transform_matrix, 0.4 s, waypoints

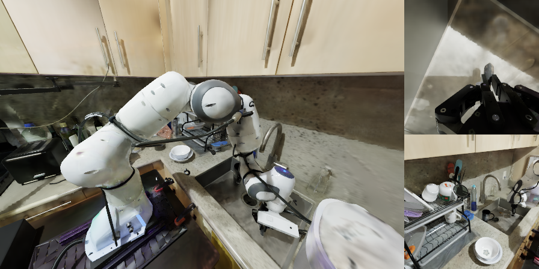R 444 -377 -98, -6 -1 -100, -41 91 1, 15. Camera -9 -413 561, 62 66 -42, 73 -68 1
matrix: -0.912 -0.405 -0.058 0.444 -0.405 0.914 -0.013 -0.377 0.059 0.012 -0.998 -0.098; gripper: 0.015

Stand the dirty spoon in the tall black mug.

matrix: -0.909 -0.411 -0.066 0.443 -0.410 0.912 -0.027 -0.378 0.071 0.003 -0.997 -0.085; gripper: 0.000
